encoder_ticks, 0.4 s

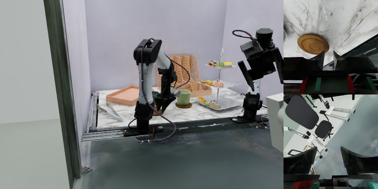R joints 140 61 62 -21 -5 27, -282 -91 297, -76 56 -34, 65 61 -45, 88. L joints -45 91 55 -54 1 15, 169 158 36, -1 0 -100, -86 -52 1, 31. Camera -875 492 478, 93 -19 -30, -20 -98 0
3642,2745,2753,1813,1993,2350,88,1538,3078,2674,1429,2055,2219,31

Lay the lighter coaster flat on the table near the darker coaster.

3642,2745,2753,1813,1993,2350,88,1538,3100,2656,1489,2055,2219,32
